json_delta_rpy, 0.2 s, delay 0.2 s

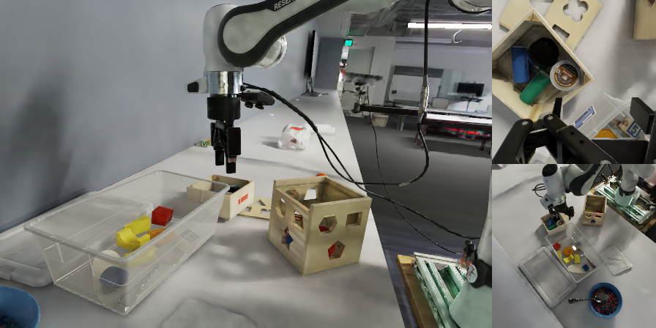R 579 -48 138, -9 4 -99, -60 79 9, 79. Camera 365 607 357, 23 -93 -29, -96 -26 8

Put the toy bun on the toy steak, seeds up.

{"arm": {"position": {"x": 13.7, "y": 23.9, "z": 4.0}, "rotation": {"roll": -0.2, "pitch": -1.0, "yaw": -4.8}, "grip": 0.91}}
